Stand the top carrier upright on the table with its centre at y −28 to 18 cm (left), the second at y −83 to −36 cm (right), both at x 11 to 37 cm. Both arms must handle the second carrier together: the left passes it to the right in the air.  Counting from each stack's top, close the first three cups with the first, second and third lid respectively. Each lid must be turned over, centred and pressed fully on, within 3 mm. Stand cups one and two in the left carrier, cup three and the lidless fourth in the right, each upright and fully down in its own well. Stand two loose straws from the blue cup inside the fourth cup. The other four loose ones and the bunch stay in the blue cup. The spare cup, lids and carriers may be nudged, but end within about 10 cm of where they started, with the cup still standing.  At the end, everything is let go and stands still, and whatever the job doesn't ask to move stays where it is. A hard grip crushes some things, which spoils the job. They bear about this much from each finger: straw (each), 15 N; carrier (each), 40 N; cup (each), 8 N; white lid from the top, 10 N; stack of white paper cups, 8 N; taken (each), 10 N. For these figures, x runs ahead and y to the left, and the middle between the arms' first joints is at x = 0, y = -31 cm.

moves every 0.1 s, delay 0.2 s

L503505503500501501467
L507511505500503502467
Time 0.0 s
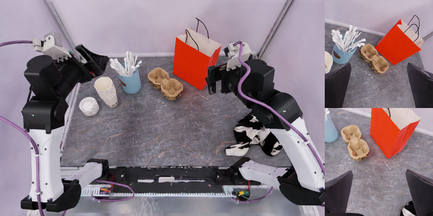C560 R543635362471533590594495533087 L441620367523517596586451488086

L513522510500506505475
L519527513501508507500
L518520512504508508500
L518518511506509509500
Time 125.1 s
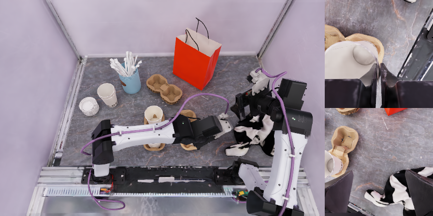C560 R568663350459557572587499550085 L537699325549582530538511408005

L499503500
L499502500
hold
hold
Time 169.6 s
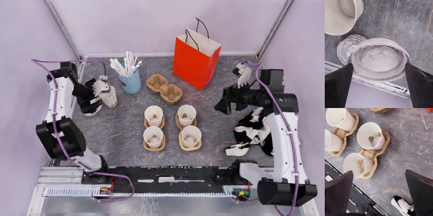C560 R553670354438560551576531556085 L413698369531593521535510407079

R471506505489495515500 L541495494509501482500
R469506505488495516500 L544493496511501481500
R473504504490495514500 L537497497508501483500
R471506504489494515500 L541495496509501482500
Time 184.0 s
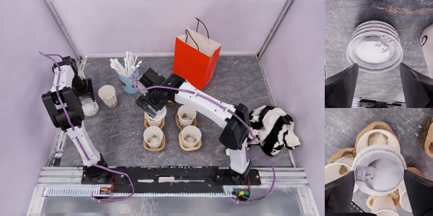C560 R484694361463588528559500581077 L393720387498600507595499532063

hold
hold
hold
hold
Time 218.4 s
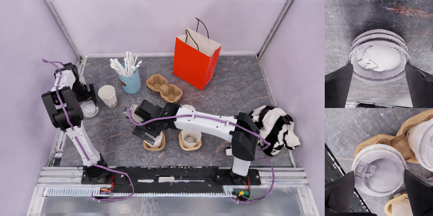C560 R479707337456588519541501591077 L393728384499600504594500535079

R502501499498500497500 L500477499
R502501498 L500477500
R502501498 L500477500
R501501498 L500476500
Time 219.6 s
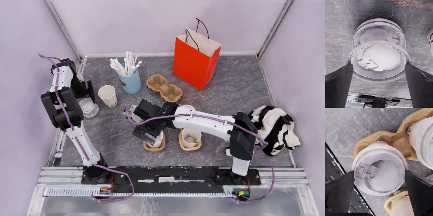C560 R480707336459590517540501591080 L393722383499600502594500535079

L499485502503500501500
L499488501
L499491501
L499496500
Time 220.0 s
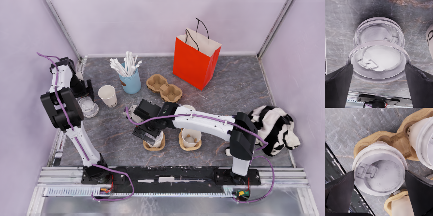C560 R480707336459590517540501591080 L393719384499600503594500535079

hold
hold
hold
hold
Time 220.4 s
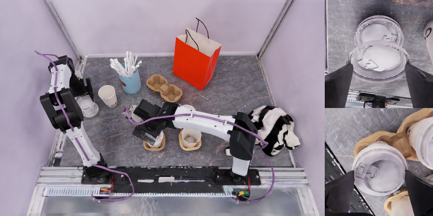C560 R480707336459590517540501592080 L392717384498600505594500535079

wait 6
R499494501 L505500495502501498500
R499489500 L509498491503501496500
R500476500 L518494481508501492500
R500463500 L525489478513502488500
R499464501 L520490485513502490500
R499467503500501502500 L521488488515502488500
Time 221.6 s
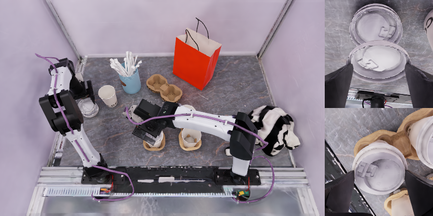C560 R480706336460590517540501592080 L396717378502600505594496535079

R503476503 L524491489516503486500
R503481503498501500500 L523498489512503487500
R500480511495502504506 L526494486514503485500
R499482518491503508506 L529490489518503484500
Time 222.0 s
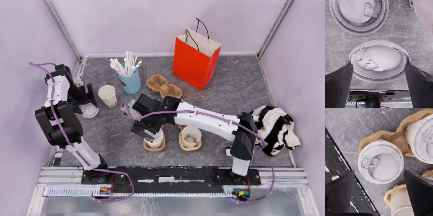C560 R479697336458589516540502592080 L403712370512598516593483534079

R498480525487504511500 L535491485519503482500
R495478529484503514500 L538488486521504481500
R492476528483502517500 L539486493522504480500
R491476525481501518500 L539488497522505479500
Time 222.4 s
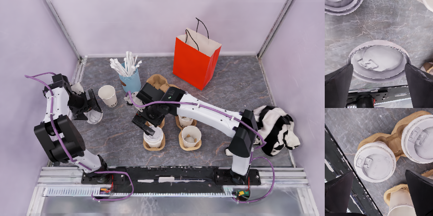C560 R480694342453588510544513589085 L411710362525593529589467530079

R491478522481500519500 L539488502521505478500
R489477522480500519500 L540488505521505478500
R489479521480501520500 L541487510521504478500
R488479522480501520500 L541486514522503477500
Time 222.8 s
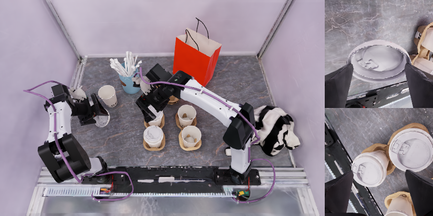C560 R480690353440580499545535583085 L422706358540581543583448520079

R489481521479501520500 L542485520522503477500
R486480524480502522500 L543484525522504477500
R486482525480502522500 L543483530522504477500
R487483526481502523500 L541481534522503477500
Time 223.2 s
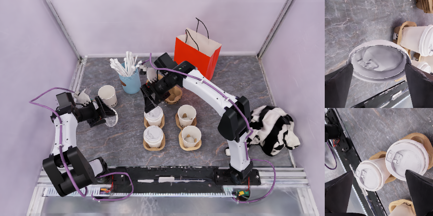C560 R479689362429569486541556572085 L433705358553564555573432509079

R486484528481502523500 L540480539523503477500
R487486529482502523500 L539478542524503477500
R487487530482502523500 L538477545524503478500
R488488529483502523500 L537478546524502478500
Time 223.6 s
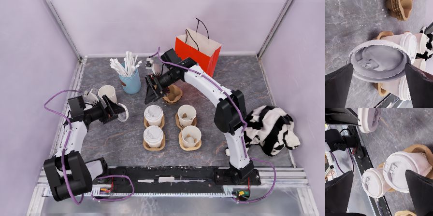C560 R477691370418553478533576556085 L445704365564544563559420496079

R489486521488501519500 L528478537521502483500
R491491521487501518500 L529477538522502483500
R492496522485501518500 L530477539523501483500
R494498518488500515500 L522479531519500487500
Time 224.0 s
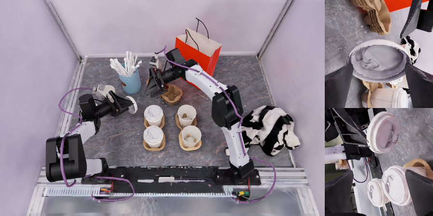C560 R475691379409534476522588542085 L455704375571525566545412484079

R494504521486501515500 L515479523517499490500
R496503523487501515500 L509475518517498492500
R496498521490501514500 L506479515515498494500
R497498520491501513500 L506487511510499496500
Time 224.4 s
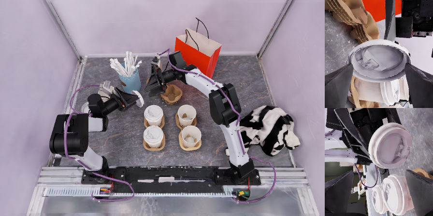C560 R473695385405520475512595529085 L461702382574509567534409475079

R497496517492500512500 L503489508508499497500
R497494514493500512500 L502489507507499498500
R497496512494500510500 L502492506506500499500
R499496509495500508500 L502495506505500499500
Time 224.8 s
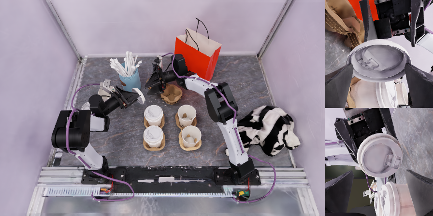C560 R472698391403507476503598518085 L463700384574502568531410469079

R498494507496501507500 L501496505504500499500
R496493505497501506500 L501496504503500499500
R494494505497502506500 L500496502
R494495505498502505500 L500497501
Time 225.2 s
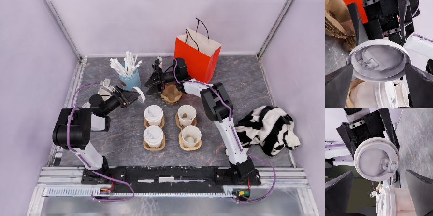C560 R472700393403499476496599511085 L463699385574500568530411467079

R495493504499502504500
R495491504501502503500
R495488503502502503500 L500502500
R495489504502502502500 L500502500
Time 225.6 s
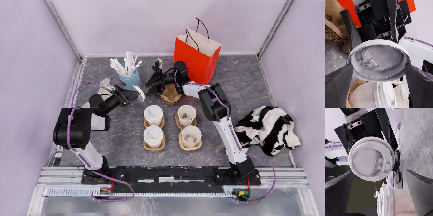C560 R471701393403496476494600507085 L463698385574498568530411465079

R495490504502502502500 L500502500
R495490504502502502500 L500502500
R495490504502502502500 L500502500
R495490504502502502500
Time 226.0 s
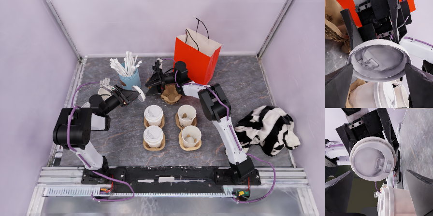C560 R471701393403495476493600507085 L463698385574498568530411465079

R495491503502502502500
R496495502
R498498501
hold
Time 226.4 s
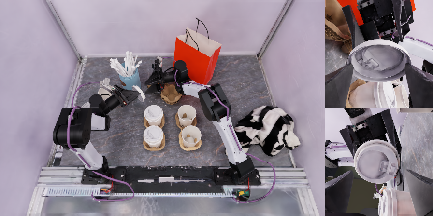C560 R471699394403494477492599509085 L463698385574498568530411465079

hold
hold
hold
hold
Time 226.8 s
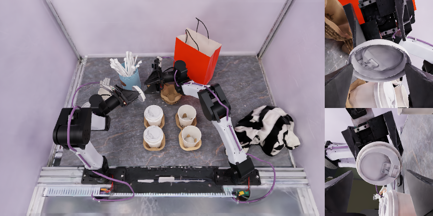C560 R470698394403494478491599509085 L463698385574498568530411465079

R499501498
R498501497
R495501494
R492501491
R490501489
R491501488
R494502490
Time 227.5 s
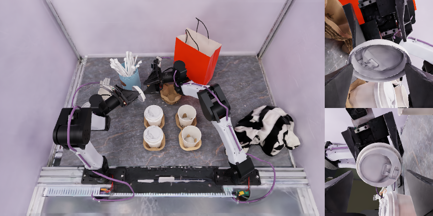C560 R469698393403493478491599509085 L463698385574498568530411466079

R495502491
R496500492
R495499491
R496498491
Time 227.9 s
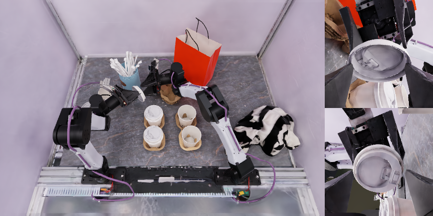C560 R466699391403493477491599508085 L463698385574498568530411466079

R497498492
R499497493
R501496495
R501496495
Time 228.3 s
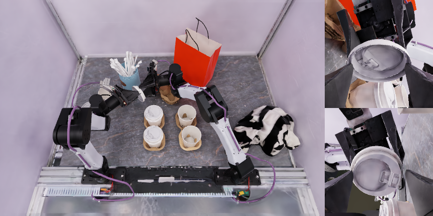C560 R464699390403494477492599507085 L463698385574498568530411466079

R502496495
R502496495
R502495495
R501493496 L500497500
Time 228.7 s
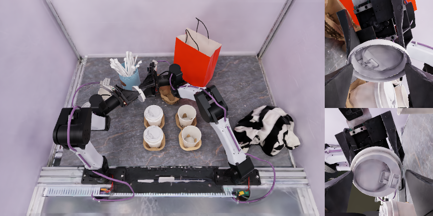C560 R464700390403494478492599507085 L463699385574499568530411466079

R501493496 L500497500
R501494497 L500497500
R501495498 L500497500
R500497499 L500497500
